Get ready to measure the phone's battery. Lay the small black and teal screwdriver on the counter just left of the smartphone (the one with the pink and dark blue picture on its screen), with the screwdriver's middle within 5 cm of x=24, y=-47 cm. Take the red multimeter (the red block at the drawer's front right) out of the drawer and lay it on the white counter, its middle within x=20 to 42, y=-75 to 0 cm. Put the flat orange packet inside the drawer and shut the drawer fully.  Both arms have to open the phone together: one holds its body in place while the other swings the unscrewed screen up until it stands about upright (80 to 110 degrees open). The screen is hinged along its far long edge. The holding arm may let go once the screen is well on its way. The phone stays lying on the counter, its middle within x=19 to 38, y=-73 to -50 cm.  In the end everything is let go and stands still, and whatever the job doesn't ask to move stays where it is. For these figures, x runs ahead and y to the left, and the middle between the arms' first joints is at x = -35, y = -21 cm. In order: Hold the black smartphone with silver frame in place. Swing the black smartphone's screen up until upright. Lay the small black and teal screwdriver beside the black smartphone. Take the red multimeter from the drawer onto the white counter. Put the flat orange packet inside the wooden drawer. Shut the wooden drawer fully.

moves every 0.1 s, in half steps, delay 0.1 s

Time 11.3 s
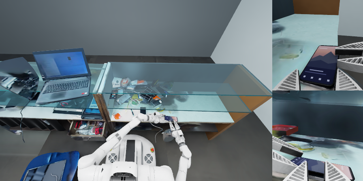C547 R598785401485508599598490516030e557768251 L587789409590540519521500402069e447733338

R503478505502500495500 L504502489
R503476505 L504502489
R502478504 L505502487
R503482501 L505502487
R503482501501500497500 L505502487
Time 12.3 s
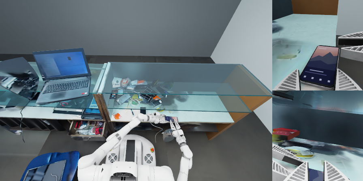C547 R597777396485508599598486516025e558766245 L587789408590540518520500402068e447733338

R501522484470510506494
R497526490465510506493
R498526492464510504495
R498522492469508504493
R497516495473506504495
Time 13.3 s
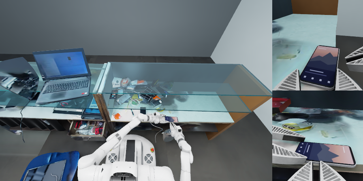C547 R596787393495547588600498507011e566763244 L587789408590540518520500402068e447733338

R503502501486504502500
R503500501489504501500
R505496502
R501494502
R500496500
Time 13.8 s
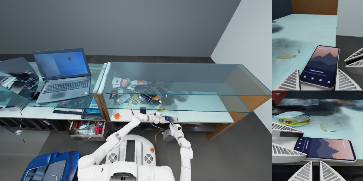C547 R596789393497555584600500504011e569763250 L587789408590540518520500402068e447733338

hold
hold
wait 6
R503496501514494502500
R504492503528490502500
R510500497530490501506
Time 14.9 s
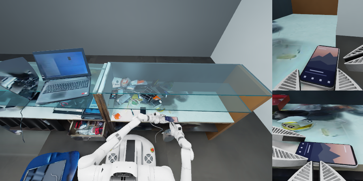C547 R596786394494548587600500507011e568763248 L587789408590540518520500402068e447733338

R507500497530488503506
R506498499530488503509
R504498500532488502507
R503496501532488502510
R504494503532488502507
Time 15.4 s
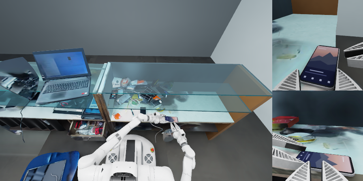C547 R598784394483522596598499518022e562764243 L587789408590540518520500402068e447733338

R500496509521492501506
R498498514512496501500
R494500514507496501500
R493502512504498500500
R492500511504498500500
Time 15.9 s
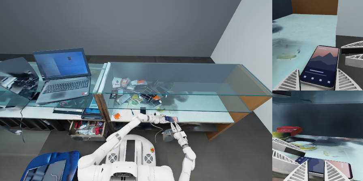C547 R600784396479509597598497522028e560767250 L587789408590540518520500402068e447733338

R492500506
R493502503
R492502502
R491502500
R491502500
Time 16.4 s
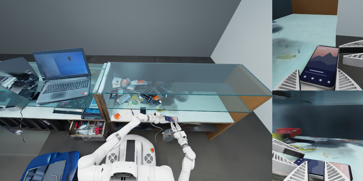C547 R600784397479507597598496522028e560767252 L587789408590540518520500402068e447733338

R492502502
R494502501
R496500500
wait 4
R499508503
R498516505
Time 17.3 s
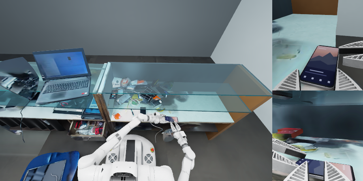C547 R599784397478507597597496523028e560767252 L587789408590540518520500402068e447733338

R500512504
R500508504
R500510504500498500500
R500510504
R503506505
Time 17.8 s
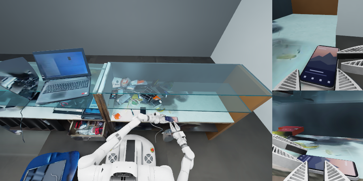C547 R598787398477507597597496523028e560767254 L587789408590540518520500402068e447733338

R503506505
R502506508
R503506510
R503506510
R501504506
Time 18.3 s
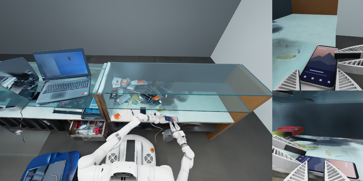C547 R598787399477506597597496524028e560768255 L587789408590540518520500402068e447733338

R502506504 L500500500498500501505
R503506501
R503506501
R503506501
R503506501
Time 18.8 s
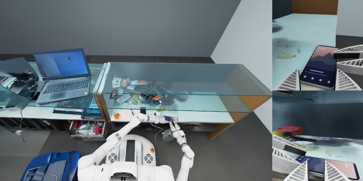C547 R598787400477506597597496524028e560768256 L587789407590540518520500402068e447733338

R503504501
R503504501
R503506501
R503506501
R503504501
R503504501
R503506501
R500504500499502494500
R500504500500502487500
R501504502502500490500
R502504504
R502506504
R502506504
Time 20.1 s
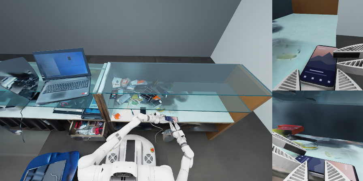C547 R598787400477506597597490524029e560768256 L587789408590540518520500402068e448733338

R501506502
R501506502
R501506502
R501506502
R501506502
R501506502
R501506502
R501506502
R501506502
R501506502
R501506502
R501502502
R499498503
R500496504
R502494504 L500500496
R500490504 L500500496
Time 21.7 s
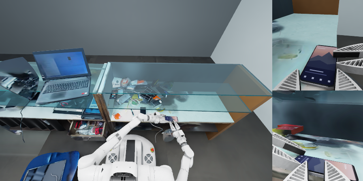C547 R598787401477507597597490523029e561768256 L587789408590540519520500402068e447733338

R501486506 L502500495
R503482505501500497500 L501500493
R502480504 L503500492
R502480504 L504500489
R503480505501502497500 L504500489
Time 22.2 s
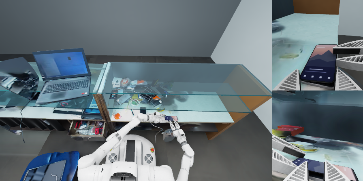C547 R598784402477507597596489524029e561767255 L587789409590540519521500402067e447733338

R503480505502502495500 L504500489
R503482505 L504500489
R504484503 L504500489
R503484501 L504500489
R502484490 L504500489
